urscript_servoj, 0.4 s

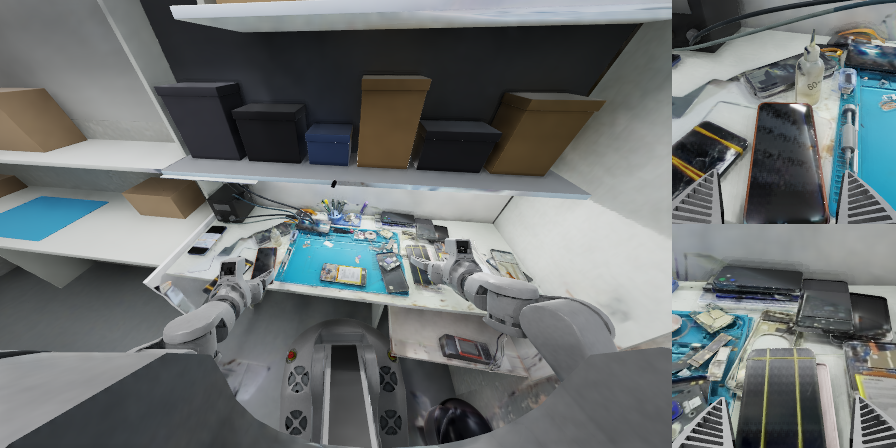R joints -105 -15 13 -150 35 -63 -21, 302 -297 56, 77 -6 -63, -6 -100 3, 95. L joints 118 4 -7 -154 -12 54 11, 255 292 49, 79 12 -61, 11 -99 -5, 93. Base. Camera -108 25 590, 75 0 -66, 0 -100 -1
servoj([-1.8395, -0.2625, 0.2204, -2.6156, 0.6041, -1.1021, -0.3702]) # right
rq_move(53) # right
servoj([2.0528, 0.0754, -0.1142, -2.6889, -0.2122, 0.9418, 0.1913]) # left
rq_move(57) # left
set_base([0.000, 0.000, 0.0000])

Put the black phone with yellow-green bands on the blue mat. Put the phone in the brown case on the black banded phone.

servoj([-1.8467, -0.2864, 0.1888, -2.6172, 0.6110, -1.0765, -0.4077]) # right
rq_move(50) # right
servoj([2.0717, 0.0735, -0.0829, -2.6935, -0.1980, 0.9256, 0.2108]) # left
rq_move(55) # left
set_base([0.000, 0.000, -0.0001])
